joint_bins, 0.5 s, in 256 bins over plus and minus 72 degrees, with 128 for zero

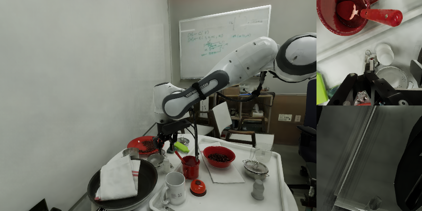R joints -12 60 19 -65 -20 122 35, 765 -4 126, 0 -2 -100, 43 90 -2, 57. Camera 397 580 546, 55 -80 -25, -83 -55 -6

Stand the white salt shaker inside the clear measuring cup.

128 128 128 128 128 129 128 175
